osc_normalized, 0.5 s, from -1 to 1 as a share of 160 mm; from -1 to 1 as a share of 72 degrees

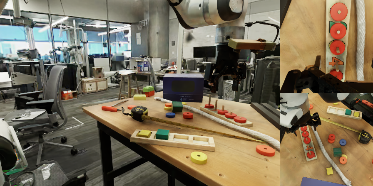R 689 -18 95, 0 -1 -100, -91 42 0, 83. Camera 63 -305 233, 62 75 -21, 77 -64 -2

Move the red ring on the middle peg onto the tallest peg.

[0.003, -0.004, -0.003, 0.000, 0.000, 0.000, -1.00]
